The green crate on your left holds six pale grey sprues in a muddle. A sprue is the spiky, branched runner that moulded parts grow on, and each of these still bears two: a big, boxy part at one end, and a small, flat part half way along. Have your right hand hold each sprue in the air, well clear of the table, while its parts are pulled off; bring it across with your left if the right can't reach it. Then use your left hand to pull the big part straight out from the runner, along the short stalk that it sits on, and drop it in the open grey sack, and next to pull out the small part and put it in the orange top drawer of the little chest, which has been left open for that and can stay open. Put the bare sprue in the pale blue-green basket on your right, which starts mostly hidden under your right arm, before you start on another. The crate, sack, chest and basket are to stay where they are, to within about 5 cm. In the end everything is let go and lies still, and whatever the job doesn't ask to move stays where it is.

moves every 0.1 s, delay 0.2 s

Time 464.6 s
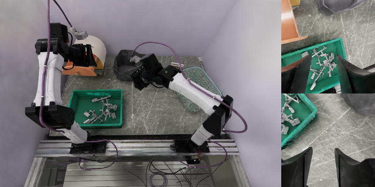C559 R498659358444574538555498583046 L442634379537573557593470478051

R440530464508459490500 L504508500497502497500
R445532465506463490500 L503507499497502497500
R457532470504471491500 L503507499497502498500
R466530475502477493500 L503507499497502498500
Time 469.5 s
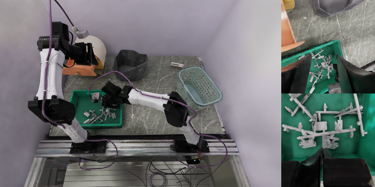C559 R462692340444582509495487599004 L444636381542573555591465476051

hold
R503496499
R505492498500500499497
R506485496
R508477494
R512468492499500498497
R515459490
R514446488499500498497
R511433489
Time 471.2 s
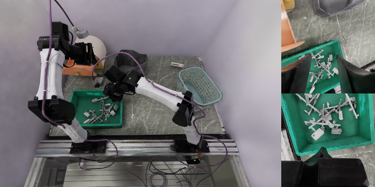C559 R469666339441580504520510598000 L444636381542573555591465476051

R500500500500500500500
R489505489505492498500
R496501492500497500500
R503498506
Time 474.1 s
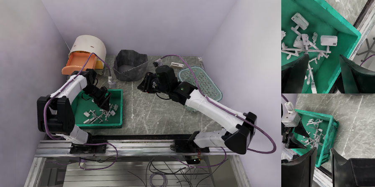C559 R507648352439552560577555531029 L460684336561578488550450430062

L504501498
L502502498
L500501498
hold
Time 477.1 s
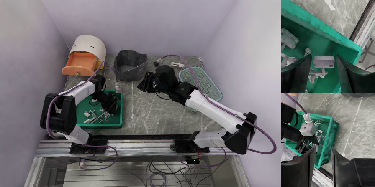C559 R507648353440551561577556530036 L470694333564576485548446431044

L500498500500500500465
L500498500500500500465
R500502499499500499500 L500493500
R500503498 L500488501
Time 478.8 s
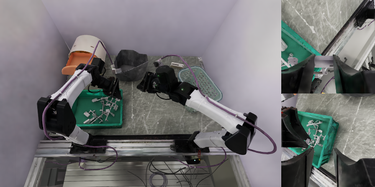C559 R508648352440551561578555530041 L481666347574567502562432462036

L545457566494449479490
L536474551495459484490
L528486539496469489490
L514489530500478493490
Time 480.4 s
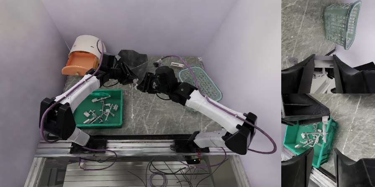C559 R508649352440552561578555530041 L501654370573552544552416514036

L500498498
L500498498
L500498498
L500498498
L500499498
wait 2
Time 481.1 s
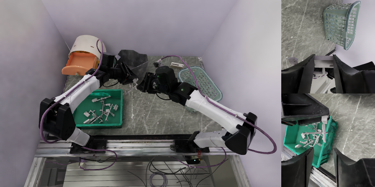C559 R508649352440552561578555530041 L501654370573552544552415513036

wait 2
R494498506502500503500
R488496511504499505500
R485501516503499505500
R482507520502500504500
R481514520
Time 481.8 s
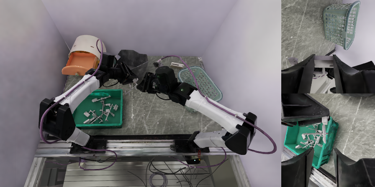C559 R507648353439549563577556531041 L501654370573552544552415513036

R481516519
R485514516499499500500
R488511514
R491506511
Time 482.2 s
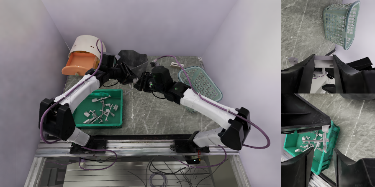C559 R503653357439550562577556530041 L501654370573552544552415513036

R492501508
R494499507
R495500507
R495500506
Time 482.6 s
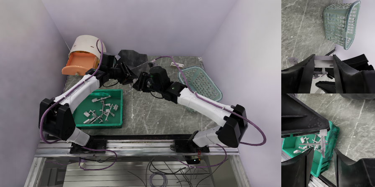C559 R501655358439550562577556530041 L501654370573552544552416513036

R495501506
R496501506
R498499505
R499496504
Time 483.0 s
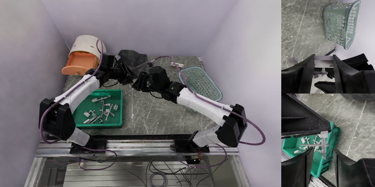C559 R500656358439550561577556531041 L501654370573552544552415513036

R499494502
R499494501
R499494501
R499495501
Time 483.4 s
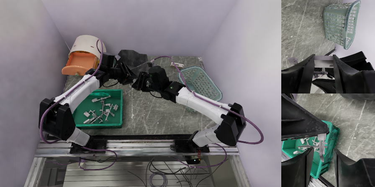C559 R500656359439550561577557530041 L501654370573552544552415513036

R499496501
R500499500
hold
hold
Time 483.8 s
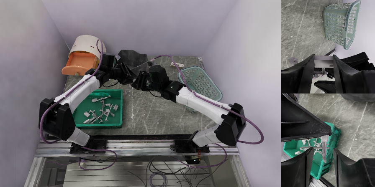C559 R500655360438549561576557531041 L501654370573552544552415513036

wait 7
R501501499499500499460
R501501500499500499460
R501501499499500499472
R501501500500500499495
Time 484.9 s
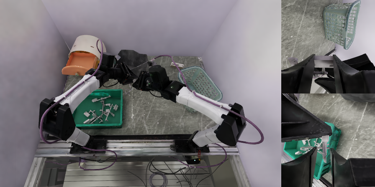C559 R500655360438549561576557531017 L501654370573552544552416513036

R501501500500500499495
R501501500500500499495
L500496503501500499490
L500493506
L498492511502501499490
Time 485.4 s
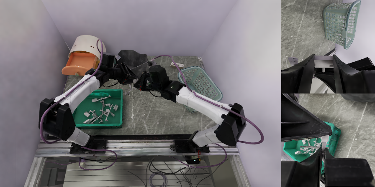C559 R500655360438549561576557531006 L501654370573552544552415513036

L498491514
R499498500 L496491521502502500490
R499496500500500500495 L493490527503501501490
R500492501499498500495 L486492541507499507490
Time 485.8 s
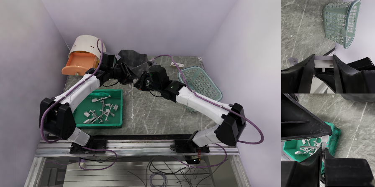C559 R500654360438549562576557531006 L501654370574552542552415513036

R502490502497495499495 L478497552510496514490
R508480512496495499495 L470500572517494524490
R511472517496493498495 L460506588522491534490
R514466529498496499495 L459511594524492541490
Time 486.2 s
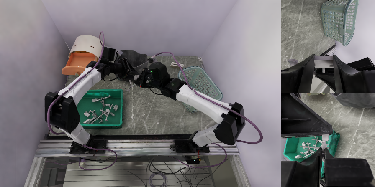C559 R501651363439548563577556530006 L501650377575553539555417508036

R515466535499498500495 L464513591524495546490
R510480526499499500495 L467517594528494548490
R506492516 L468520596531493549490
R501506502497497499495 L474535579528494547490
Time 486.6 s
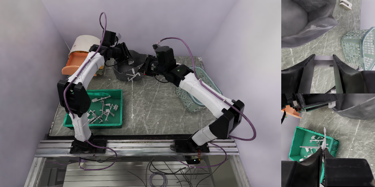C559 R506636376440547565576557530006 L491650410550561562581443491036

R499511497497497499495 L479543566525494544490
R498508495498497499495 L484551539517496536490
R498507497 L488552522512498529490
R498506497 L490536513508498519490
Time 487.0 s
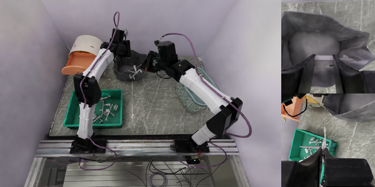C559 R507637377440549563577557529005 L487663427527562573596477484036

R498506497 L493514512508497511490
R497505497 L495493516509497505490
R497505498 L497490515508496503490
R497505498 L498493511506497502490
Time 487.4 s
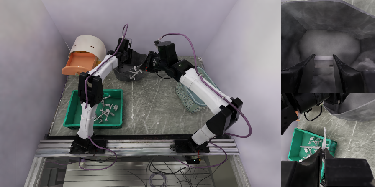C559 R507637377440549563577556529005 L485675428516564575598496482036

R498505498 L498494510505497502490
R498505499 L499495509505497501490
R499505500 L501497506503498501490
R500503501 L502499504
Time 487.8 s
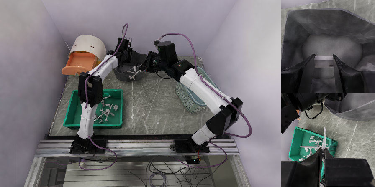C559 R507638377439550562577557530005 L484674430513561578599499484036

L502500502
hold
R499498501
L499498499
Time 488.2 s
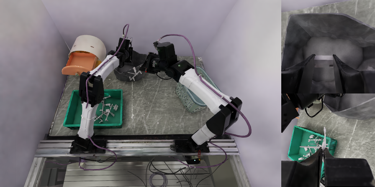C559 R507639376439550561577556530005 L485674431512560579599500485036

hold
hold
hold
hold
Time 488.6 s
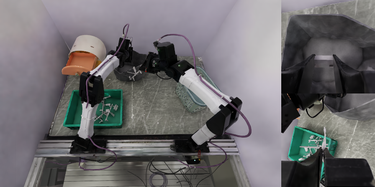C559 R507639377439550562577557530005 L485674431512560579599500485036

L499500499500500499514
L499500499500500499513
L499500499500500499513
hold
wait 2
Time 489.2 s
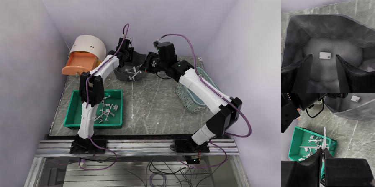C559 R507639377439550562577557530005 L485674431512560579599500485048

hold
R509499489499499500495 L503493488495501497500
R518499479498499499495 L505486478491502493500
R530493469499499500495 L509474458483503485500
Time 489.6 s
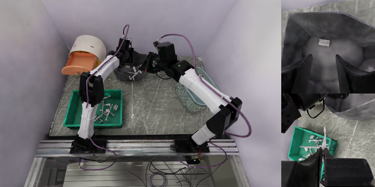C559 R507639377439550562577557530005 L485675431512560579599500485048

R539478463502500502495 L512459440477503477500
R529465476506501504495 L514440426474503467500
R514463490508501505495 L512430418471502461500
R491481509505500503495 L509432417469501460500
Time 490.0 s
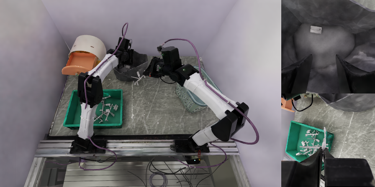C559 R515638369440551561577557529005 L488671419524571566597483483048

R476497522 L509441417467502460500
R471500527501499501495 L511453422467503463500
R472500525 L512458427468504464500
R482495514502500502495 L513471439472503470500
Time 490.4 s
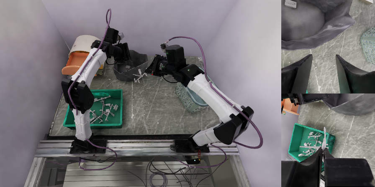C559 R513638372439550562577557530005 L489651402547570553586450489048

R489489507503500502495 L515481451477502475500
R494484503503501503495 L519496468483501483500
R495483502503501503495 L523507482488501489500
R496484502503501502495 L524511494493501493500
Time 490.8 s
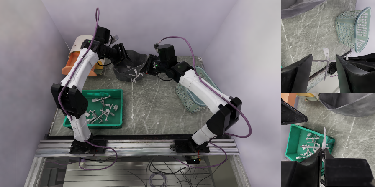C559 R508643376439552560577556529005 L491643387566565539570428502048

R496485502503501502495 L525512498495502495500
R496485502503501502495 L523511498496503496500
R496485501503501502495 L519511499496503497500
R497487501502501502495 L513512500495502498500
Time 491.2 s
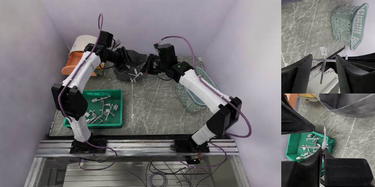C559 R508642377439552560577556529005 L496646385569563535565425507048

R498492500 L509513499494502499500
R500497500 L507513499494502499500
L506512498494502499500
L506511498495502499500
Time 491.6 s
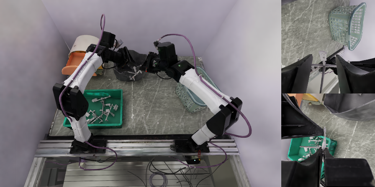C559 R507639377439549562577556531005 L498646385570562535565424506048

L506510498495502499500
L506509498495502499500
L505506497496501499500
L503501497
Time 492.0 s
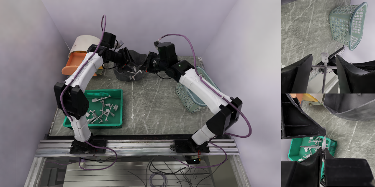C559 R507638377439549562577557530005 L499648385570563534565424507048

L500497497
L499497498
L499497498
L499497499
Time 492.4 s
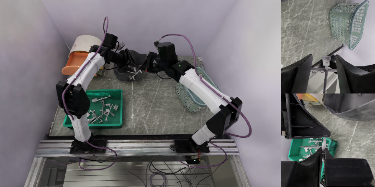C559 R507638377439549562577557530005 L500649385571563531564424509048

L499497499
L499498499
L498498499
L499497499
L499497499
L499497500501500500460
L499497500501500500460
L499497500501500500464
R501499502 L498498501502500501488
